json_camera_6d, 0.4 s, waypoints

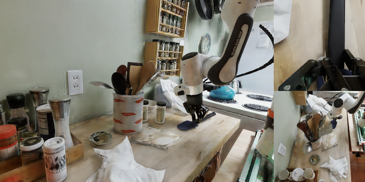R 311 148 784, 25 88 41, 56 21 -80, 31. Camera 338, 5 -97 -23
{"arm": {"position": [0.311, 0.148, 0.784], "rotation": [0.790, -0.433, 0.433, 0.557, 0.214, -0.802], "gripper": 0.031}}

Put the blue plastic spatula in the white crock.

{"arm": {"position": [0.313, 0.157, 0.780], "rotation": [0.577, -0.774, 0.261, 0.625, 0.213, -0.751], "gripper": 0.000}}
